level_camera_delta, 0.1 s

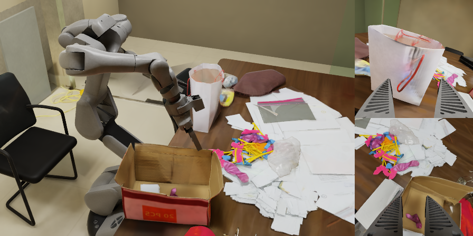R 78 995 1271, 37 93 4, 27 -7 -96, 59. L 34 1050 1825, 88 36 -31, -20 -30 -93, 119. Camera 1265, 0 56 83, 100 0 0

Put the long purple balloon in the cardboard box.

R512500509500505499501
